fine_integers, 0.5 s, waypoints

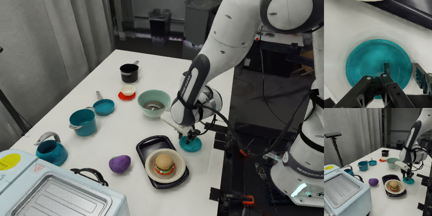R 409 -122 14, 1 2 -100, 89 -46 0, 40. Camera 327 517 751, 21 -73 -65, -96 -28 0
40917,-12226,1377,-26738,-16268,-232,4037

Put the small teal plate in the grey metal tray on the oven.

40813,-12258,1293,-26737,-16266,-232,0
